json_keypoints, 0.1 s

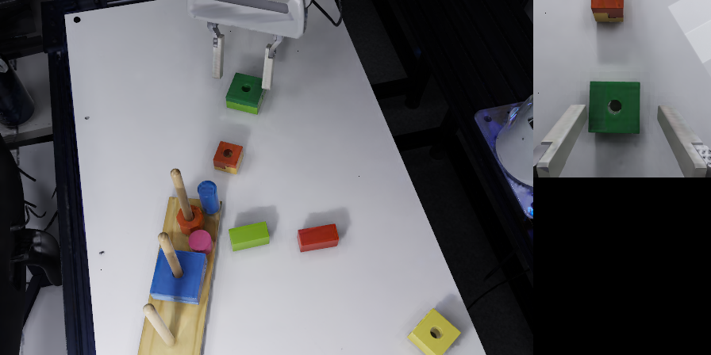R 465 -254 51, 18 35 -92, 87 -49 -1, 77. Camera 575 371 815, -12 -47 -87, -97 24 0
{"arm": {"points": [443.1, -295.8, 161.0, 422.6, -230.6, 51.1, 507.2, -277.8, 50.0]}}

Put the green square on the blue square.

{"arm": {"points": [434.6, -294.2, 160.0, 416.2, -229.5, 49.1, 501.1, -279.3, 49.6]}}
